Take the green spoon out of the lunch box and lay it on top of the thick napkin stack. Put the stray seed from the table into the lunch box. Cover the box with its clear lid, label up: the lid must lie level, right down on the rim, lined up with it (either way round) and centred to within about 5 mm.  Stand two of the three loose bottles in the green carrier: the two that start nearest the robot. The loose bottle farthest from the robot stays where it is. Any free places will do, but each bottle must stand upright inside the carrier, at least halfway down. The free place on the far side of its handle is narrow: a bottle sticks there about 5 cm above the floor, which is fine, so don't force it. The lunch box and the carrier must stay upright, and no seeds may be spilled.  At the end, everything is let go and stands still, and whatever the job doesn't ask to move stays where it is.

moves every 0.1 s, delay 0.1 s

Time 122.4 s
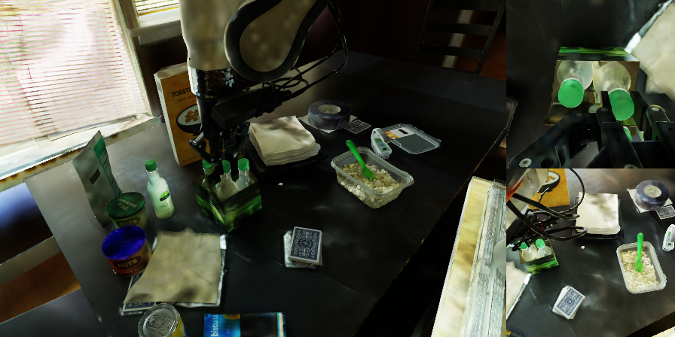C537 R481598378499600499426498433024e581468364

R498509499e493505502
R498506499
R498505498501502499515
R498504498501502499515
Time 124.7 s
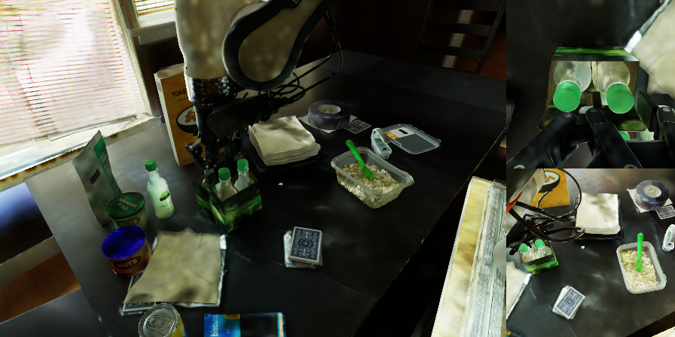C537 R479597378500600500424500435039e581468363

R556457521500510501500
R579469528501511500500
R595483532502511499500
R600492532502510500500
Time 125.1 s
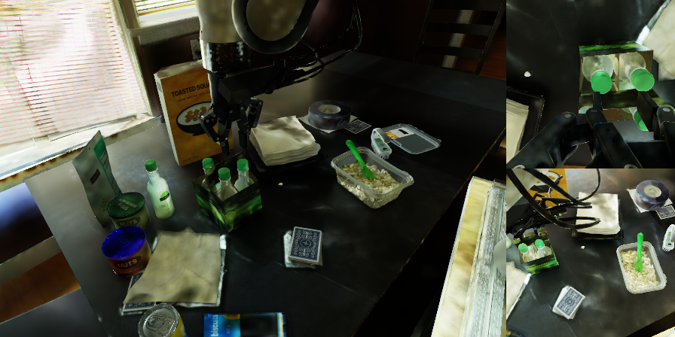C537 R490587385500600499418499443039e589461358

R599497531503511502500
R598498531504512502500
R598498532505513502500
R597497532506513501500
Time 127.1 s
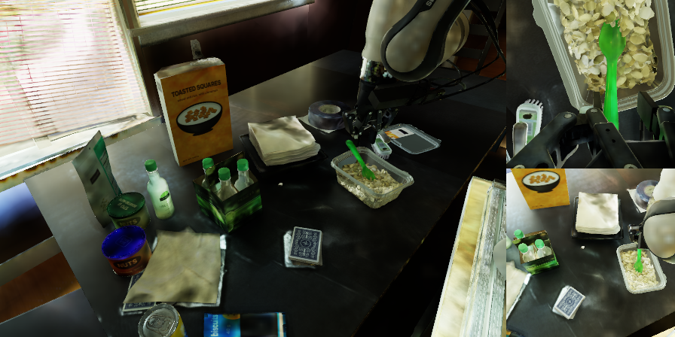C537 R568608416501600504403502477039e610455354

R499500501501502502500
hold
R501501498
R501501497
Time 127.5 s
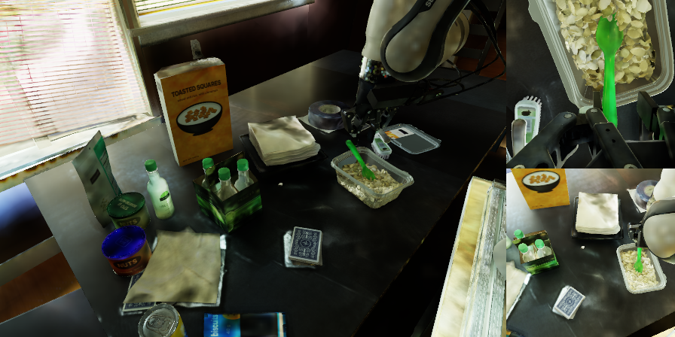C537 R567608417499600505402500479039e609455354

R501501497
R501501497
hold
hold
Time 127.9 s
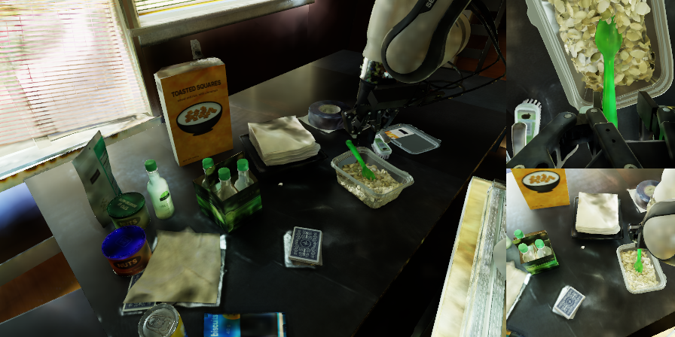C537 R567608416499600505402500480039e609455354

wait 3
R502511501
R503523501
R504535501
R502543500
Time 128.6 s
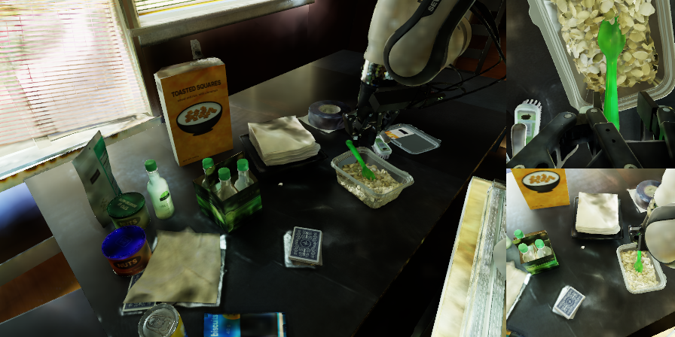C537 R569611416499600506402500478039e609456357

R499540501
R496534503
R495523506
R496513507
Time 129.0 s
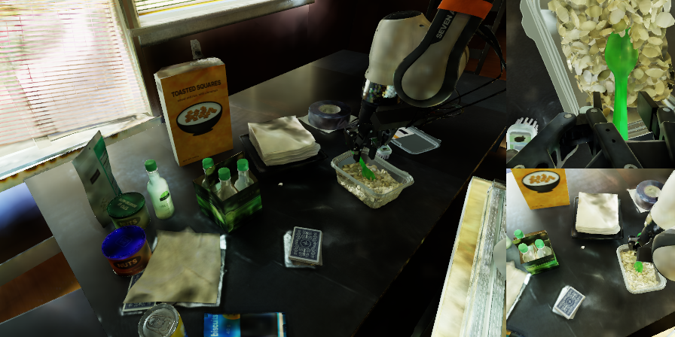C537 R569620415498600504403499478039e608460365

R497507507
R498503507
R498502506501502499461
R498502505501502499461
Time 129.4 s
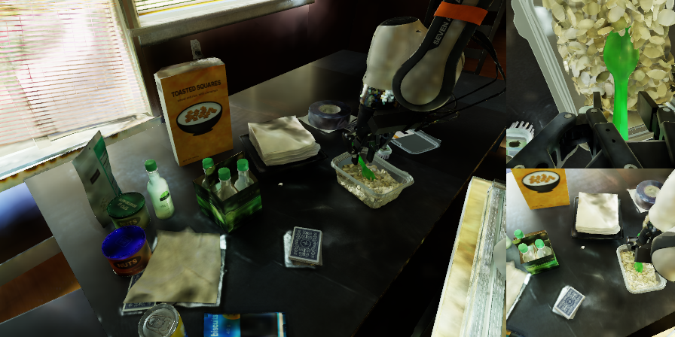C537 R569622416498600504402499478037e607462367

R499503504501502499464
R500503503500501499474
R500502501500501500484
R500502501500501500487
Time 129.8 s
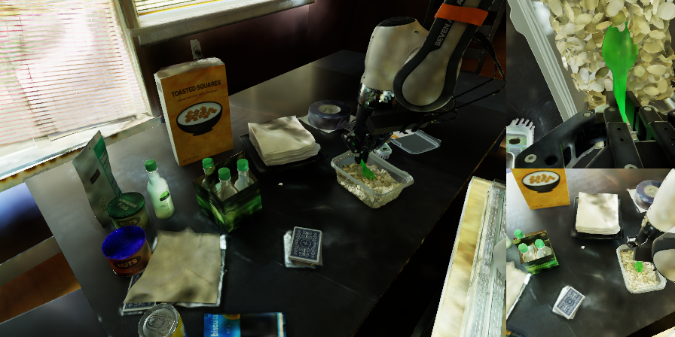C537 R568622416499600506402500479013e607462368

R501502500500500500487
R501502500500500500487
R501501500
hold
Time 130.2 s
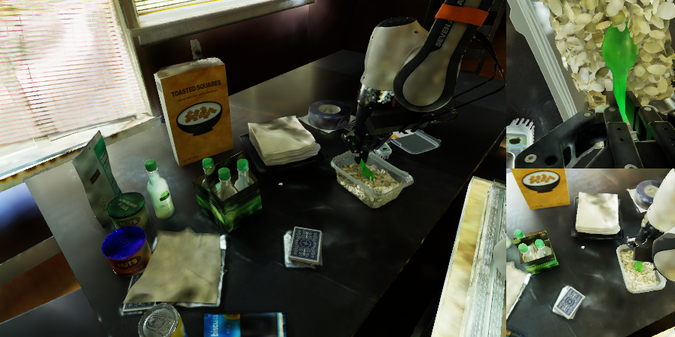C537 R568622417499600506402500480013e607462368

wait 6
R501489500
R501477500
R498455502
R497434503
R482428512497498497490
R469430519494497495490
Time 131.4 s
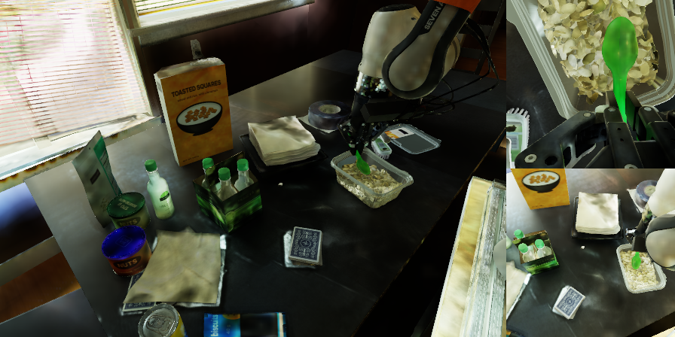C537 R563612420496600504402497483013e609459363

R452448526492497495490
R438466533491497497490
R430484537490497498490
R423497538488499500490
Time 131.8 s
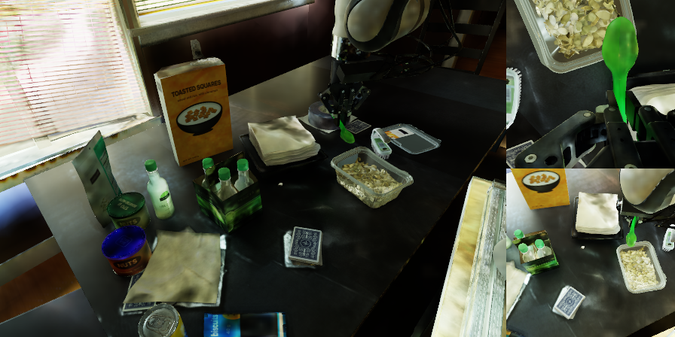C537 R549597430502600500402502480013e606459361

R421507540488500500490
R422512543488500499490e465557563
R433520540488500498490e462561557
R441525535489500498490
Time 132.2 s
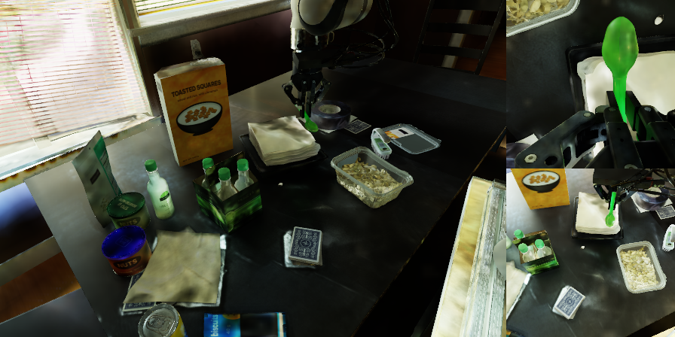C537 R528599441502600490402500480013e599470375

R459530523491500499490
R475531513494500499490
R488524506496500500490
R494515502
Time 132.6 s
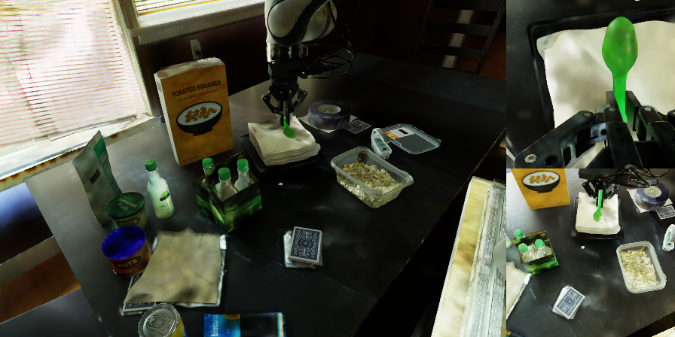C537 R519609446503599484402500480013e592483385

R495505501
R495500500
R494495500
R494492499
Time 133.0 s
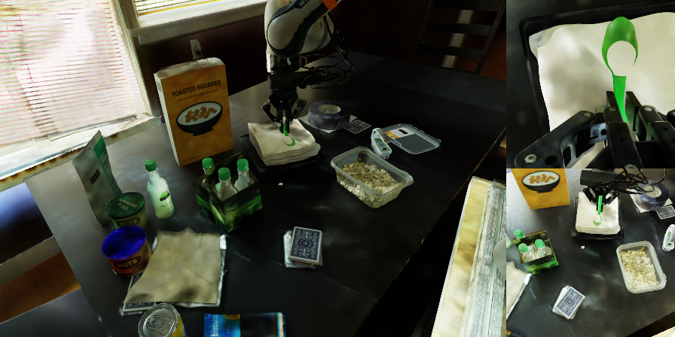C537 R519615447503598482402500481013e591488388

R494491499
R494491499
R495491499501499500515
R495491498501499500515
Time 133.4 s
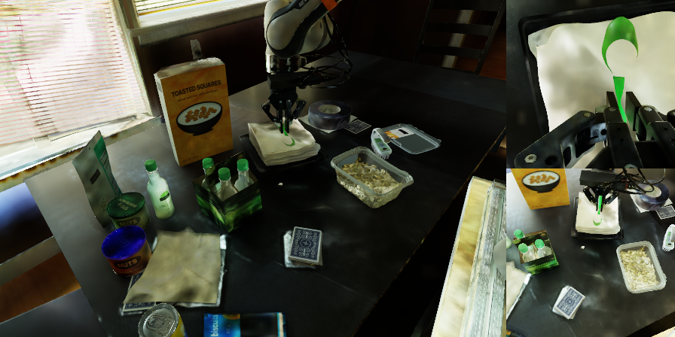C537 R519615447503598482402500481013e591488388

R496492498500499500515
R498493498500499500507
R500494498
R502495498
